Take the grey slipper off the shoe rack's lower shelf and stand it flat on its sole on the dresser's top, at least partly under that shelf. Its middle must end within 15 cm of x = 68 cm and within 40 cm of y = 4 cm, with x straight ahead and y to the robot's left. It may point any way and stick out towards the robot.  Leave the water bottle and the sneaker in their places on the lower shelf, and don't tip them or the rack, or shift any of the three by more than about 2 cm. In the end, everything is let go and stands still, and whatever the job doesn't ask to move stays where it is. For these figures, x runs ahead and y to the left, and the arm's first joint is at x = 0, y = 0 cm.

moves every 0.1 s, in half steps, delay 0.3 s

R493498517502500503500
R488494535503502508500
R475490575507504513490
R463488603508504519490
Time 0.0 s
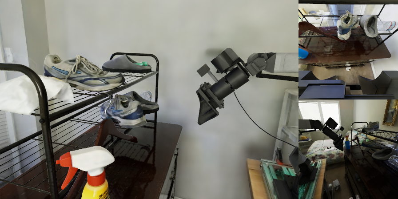C516 R544562414434571525535499594074

R447488624509502523489
R434492634510500525494
R422490635513498528488
R415484635514496530495
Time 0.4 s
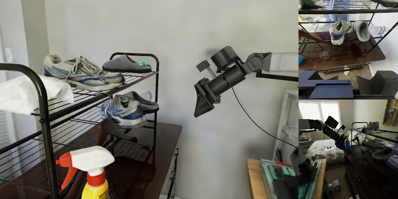C516 R542559426431565532541499591060

R410480631515496531489
R407478631515496531500
R415482615514498530500
R425488601513498525500
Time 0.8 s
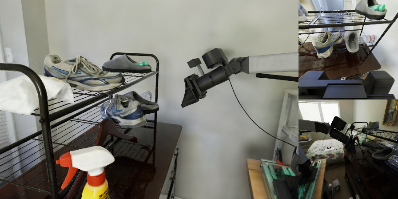C516 R533557448425554539546500589044

R444496572508498519500
R457502553505496514500
R473510531500496507500
R483518517
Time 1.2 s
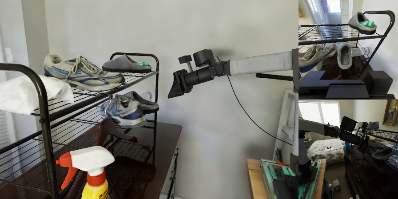C516 R521553466419539544547499588040

R490524510
R491530509493498497500
R493532507493498497500
R494534509493498497500
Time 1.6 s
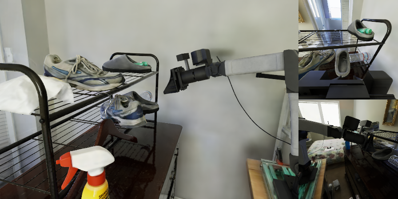C516 R518550471417533544546498589040

R496534508493500497500
R498524504493500497500
R500512500
hold
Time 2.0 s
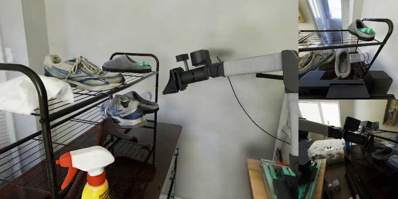C516 R517552471416533543546499589040

hold
hold
hold
R487502509
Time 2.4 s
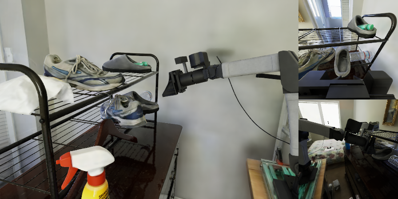C516 R517554472417535543546500589040

R470502517
R444504532
R428508537
R424518535
R428528527495502493500
R439544514494502492500
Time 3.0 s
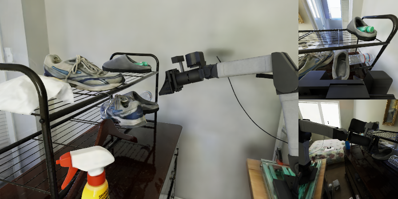C516 R513553475416533543546500589040

R449556507493502490500
R468566503495502489500
R478568501495504489500
R487560499497504492500
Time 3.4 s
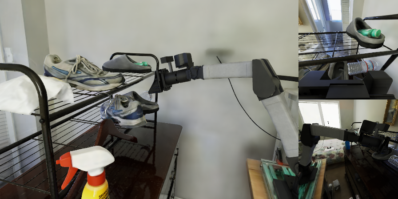C516 R501554484415530543545500589040

R488550497499504496500
R488544497
R489546495499504496500
R488542494498504494500
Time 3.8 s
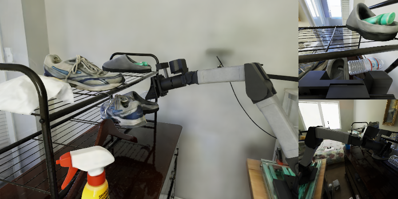C516 R497562485415534541544501590040

R490538493498504494500
R491536491498504494500
R491532491498504494500
R493532490499502496500
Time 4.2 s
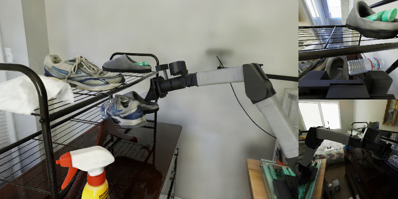C516 R496564486415533542545501589040

R493532490498502494500
R494530492498502494500
R497520495
R502512499
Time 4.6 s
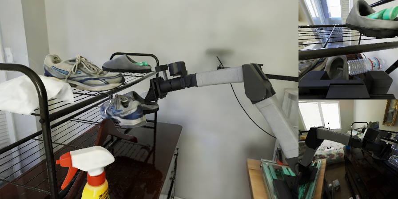C516 R496565485416533542545501589040

R504504502
R504502502
R504498502
hold
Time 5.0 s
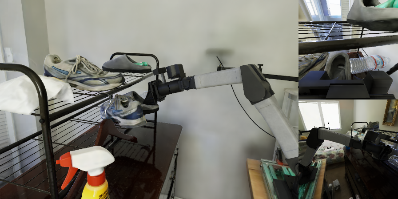C516 R495568484417535543546500589040

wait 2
R503500500
R502502499
R502502499500500500460
R500502497500500500460
R500500497500500500475
R502500499500498500484
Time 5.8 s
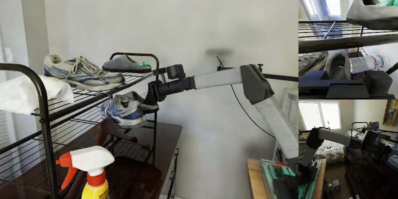C516 R495569484417535543546500589032

R502500499500500500484
R502500499500500500484
R499486491503498505490
R501474487505500511490
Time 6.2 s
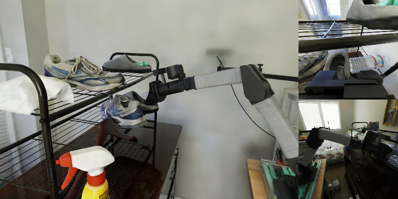C516 R495569484417535543546500589017

R518456480510500520490
R536440474513500528490
R568440464509500523490
R587440460507498517490
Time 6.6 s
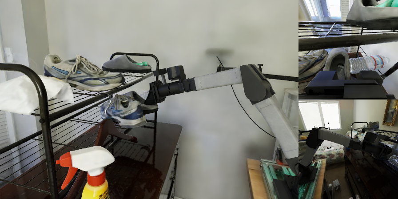C516 R495569484416532544546499589017

R612440457506498515490
R630442458507496513490
R643442459508496514490
R645442458509496513490
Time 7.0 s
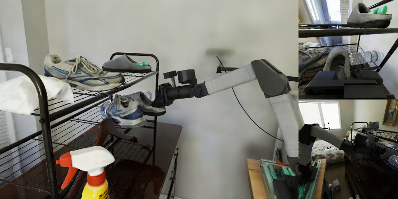C516 R506569477415527545547500588017

R631442460512494513490
R614440460515492514490
R578430468516490516490
R550424474519488516490
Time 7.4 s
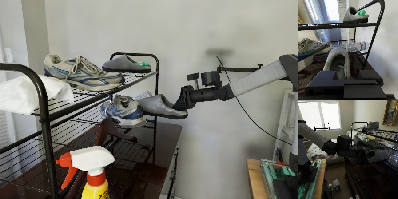C516 R531570470416529547550503587017

R518424484519488516490
R503434488518488514490
R495440493517490513490
R495438496517492513490
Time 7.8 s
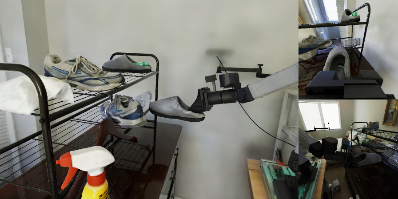C516 R546570466416528547550504586017

R496434501517494513490
R496434501517494513490
R497438502517496513490
R496446505514498510490
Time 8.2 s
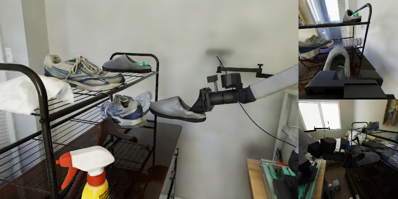C516 R546570464415528545548505588017

R495460506510498507490
R495478506505500504490
R496486508
R497488507
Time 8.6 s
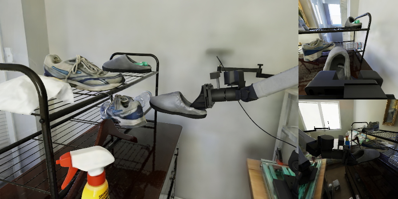C516 R546564464413522544546502589017

R499494506
hold
R500504503
R501506502
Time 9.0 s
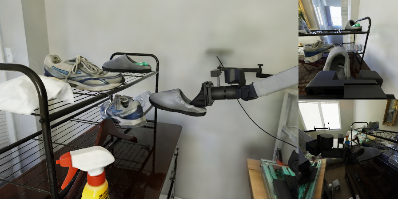C516 R546562464413520544545501589017

R501506502
R501506502
R501506502
R501506502
R501506502
R501506502
R501506502
R501506502
R501506502
R501528502498500497490
R503550500498500494490
R503596500495500489490
R506640498491500484490
R501676494488500479490
R494684495488500479490
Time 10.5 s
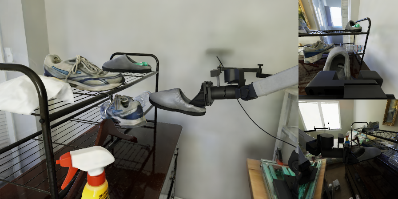C516 R545562465413519545545500589017

R455648505495500486490
R420608518504500495490
R388554522508498501490
R371506533512498506490
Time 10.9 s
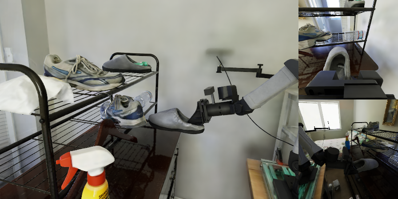C516 R546584466415530543546503589017

R380476542515500511490
R396484537510502510490
R426516521502504506490
R444544508
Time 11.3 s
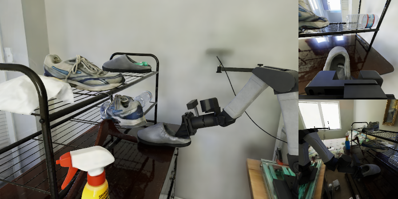C516 R530601469416536541545501589017

R463550497493502497490
R471542494
R477522492
R481508491
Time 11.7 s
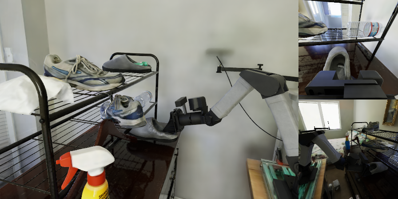C516 R518601475416531544546499589017

R483504490
R486504488
R485506486
R485506486
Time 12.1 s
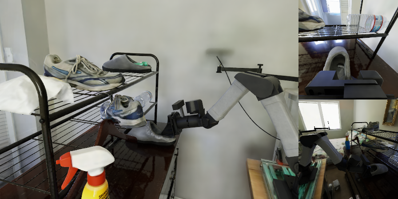C516 R517604476417533544547499588017

R486506488
R491506491
R497504500
R501500502
hold
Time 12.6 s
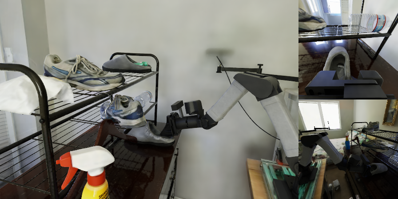C516 R515605474416533543546500589017

hold
R501500502500500500524
R502500503500500500524
R501500502500500500523
R506510498
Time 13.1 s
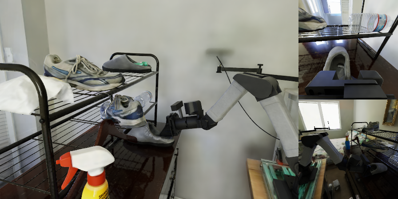C516 R515605474416532543546501589017

R510520493495500493500
R510522493495500493500
R509520491495500493500
R510508490495500493500
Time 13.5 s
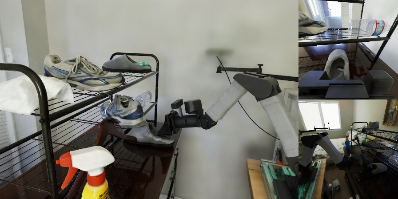C516 R514602475415529544546500589041

R511494492495500493500
R517468490495500493500
R521440488
R543416474
R566404465
R583428458
R589462459
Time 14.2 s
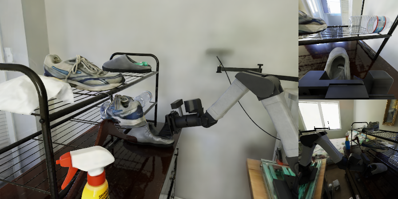C516 R515603474416533543546501589041

R573492465497498495500
R557506466495496493500
R536506474497494495500
R522500479499494496500
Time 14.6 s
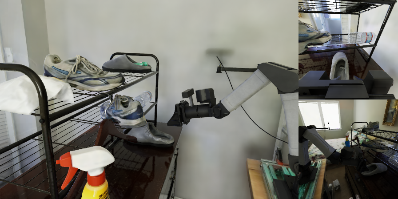C516 R524588470416528546548500588041

R515494487500494497500
R513492488
R513492488
R515492490
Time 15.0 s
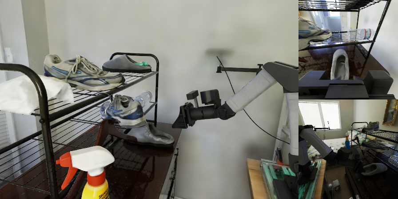C516 R529590467416531545548501588041

R513492491
R508498494
R504504495
R502508496
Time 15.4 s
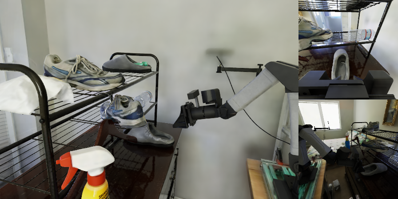C516 R530588466416531544546501589041

R502506499
hold
hold
hold
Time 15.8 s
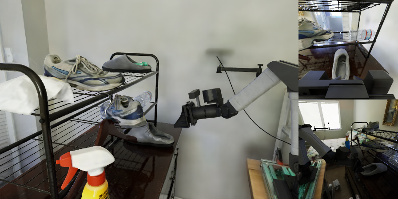C516 R531588465415532543545500589041

hold
hold
hold
hold
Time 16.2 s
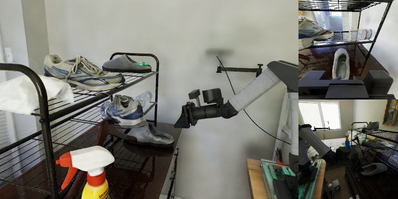C516 R531589465416532543545501589041

hold
hold
hold
hold
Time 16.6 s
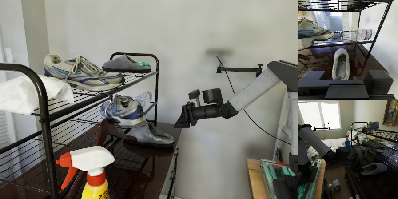C516 R531589465416532543545501589041

hold
hold
hold
hold
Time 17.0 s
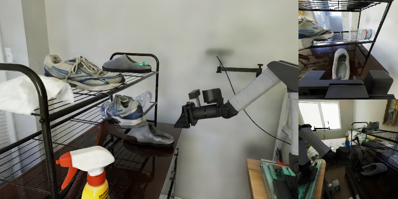C516 R531589465416532543545501589041

done
